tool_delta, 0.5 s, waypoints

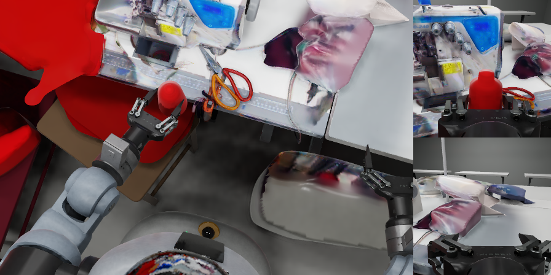R 409 1056 190, 3 26 97, 100 -1 -3, 103. L -82 1064 305, 47 42 78, 85 0 -52, 59. Camera 1173, 0 98 19, 100 0 0

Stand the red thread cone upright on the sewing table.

L523500557500499500459
